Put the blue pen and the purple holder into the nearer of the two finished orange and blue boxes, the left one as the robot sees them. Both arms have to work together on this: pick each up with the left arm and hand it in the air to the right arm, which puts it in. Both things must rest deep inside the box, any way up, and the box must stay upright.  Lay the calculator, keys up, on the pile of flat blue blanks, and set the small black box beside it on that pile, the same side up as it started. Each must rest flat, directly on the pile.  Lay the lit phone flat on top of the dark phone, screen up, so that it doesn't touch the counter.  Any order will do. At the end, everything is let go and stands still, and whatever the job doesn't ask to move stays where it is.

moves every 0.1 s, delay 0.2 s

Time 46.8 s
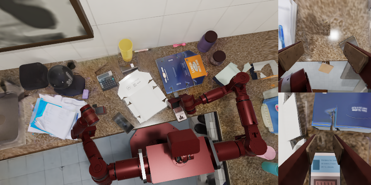C577 R564827320482586547593500535027e637746319 L431806286500600501599499517074e402789253

R500502499
R500503500
R500503500e499495500
R500502500e499494500
R501502500
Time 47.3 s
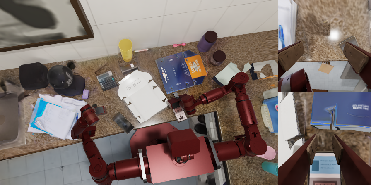C577 R564829320482586547594500535026e637747319 L431806286500600501599499517074e402789253

R501503499
R500503499
R500502500
R500502500
R500503499
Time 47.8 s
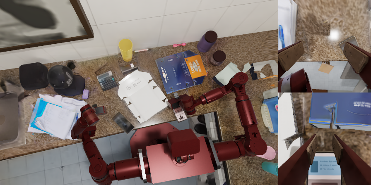C577 R564830320483586547594500535026e636746319 L431806286500600501599499517074e402789253

R500503499
Re500495500
R500502500e499495500
R501502500
R500502500
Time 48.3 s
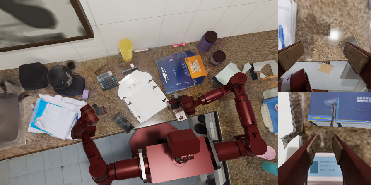C577 R564831319482587547594500535026e636746319 L431806286500600501599499517074e402789253

R500503500
R500503500
R500502500
R500502500
R500503500
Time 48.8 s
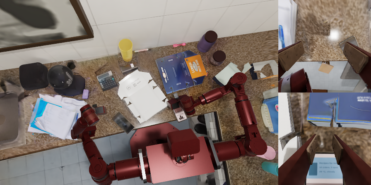C577 R564832319483586547594500535026e636746319 L431806286500600501599499517074e402789253

R500502500
R500501500
R500502500
hold
R500501500e499495500
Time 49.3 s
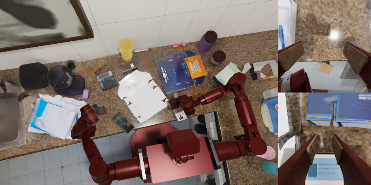C577 R564833319483586547594500535026e636747319 L431806286500600501599499517074e402789253

R500501500e498494500
R500501500
R500501500
R500502500
hold
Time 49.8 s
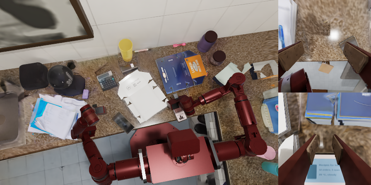C577 R564834319482586547594500535026e635746319 L431806286500600501599499517074e402789253

R500502500
hold
R500501500
R500502500
hold
R500501500
R500502499
R500502500
R500502500
hold
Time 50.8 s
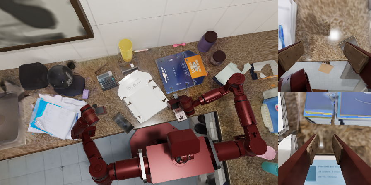C577 R564835319482586547594500535026e635746319 L431806286500600501599499517074e402789253

R500502500e498495500
Re498495500
R500500500
hold
hold
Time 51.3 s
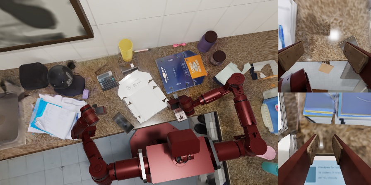C577 R564835319482586547594500535026e634746319 L431806286500600501599499517074e402789253

hold
R500499500
R500497499
R501498496
R502499494
R503500491500499500500
R503500488500497500500
R503500487500497500500
R503500486500497500500
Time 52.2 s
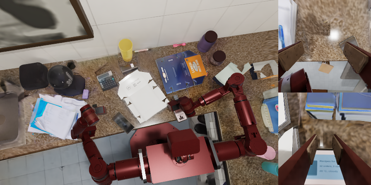C577 R565835316481586547593500536026e634746319 L431806286500600501599499517074e402789253

R503500486500497500500
R502499493e495493500
R499482501e498478500
R498465504
R498459506
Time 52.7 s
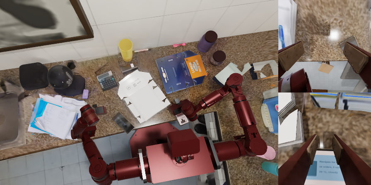C577 R566834310480587546592500540026e633744319 L431806286500600501599499517074e402789253

R498459507
R498477504
R500495501
hold
hold
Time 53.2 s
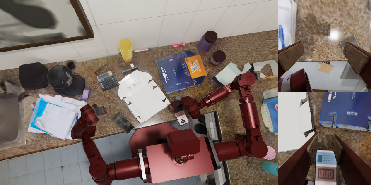C577 R564817313479586546591501540026e635730318 L431806286500600501599499517074e401789253

hold
L498502499e496500496
L491508495499501498500e487500485
L482515490498503497500e475499470
L473521485498504497500e466496456
L464523481499504497500e461490443
L459523477500504498500e460483435
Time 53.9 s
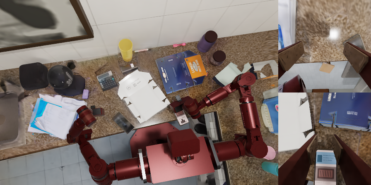C577 R564817313479586546591501541026e635730318 L426810283504600500599496513074e394788243

L453521473500505500500e464474431
L452517472501506501500e470467432
L453512471502506502500e477462435
L454506472502505504500e483459443
L460502476501504504500e490461454
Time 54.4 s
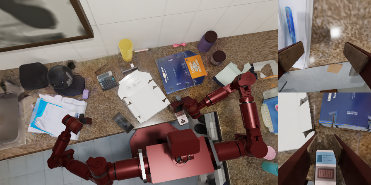C577 R565817313479586546591501541026e635730318 L403821271505600501600495500074e376777211

L468500481500503504500e495469467
L481499489501502503500e498481481
L493499495e500493492
hold
hold
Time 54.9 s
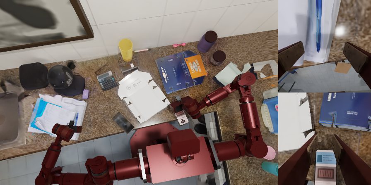C577 R565817313479586546591501541026e635730318 L387822261500600502600501494074e371761192

hold
hold
L499501500500501500460
L499501501500501500460
L499501501500500500477
L498502501500501500487
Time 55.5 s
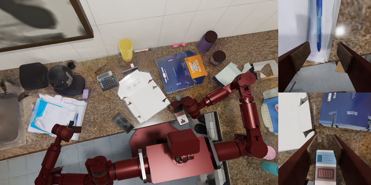C577 R565817313479586546591501541026e635730318 L387822261500600502600501493043e371761191

L498502501500501500495
L498501501
L498501501500501499500
L498502501
L499501500500501500500
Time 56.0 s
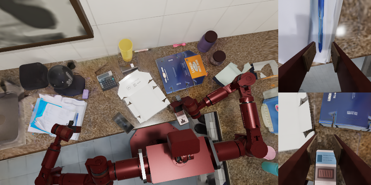C577 R565817313479586546591501541026e635730318 L386823262500600502600501492027e371761191

L499501500
L498502501500502500500
L498501501e501506502
L498501501e501506502
L499502501
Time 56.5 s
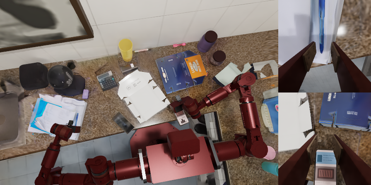C577 R565817313479586546591501541026e635730318 L385823262500600503599500490027e371761191

L499502501500501500500
L498502501
L498501501500502500500
L498501500
L499502500
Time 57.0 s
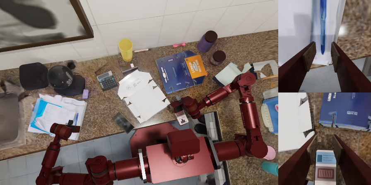C577 R565817313479586546591501541026e635730318 L385824263500600502599500488027e372763192

L500502500
L500502500
L500503500
L500503500
L500503500
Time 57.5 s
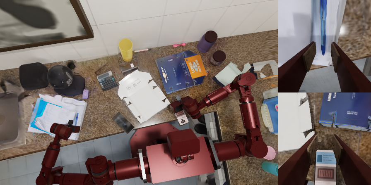C577 R565817313479586546591501541026e635730318 L384825263500600502599500487027e372763192

L499502500
L500502500
L500503500
L500503500
L500503500
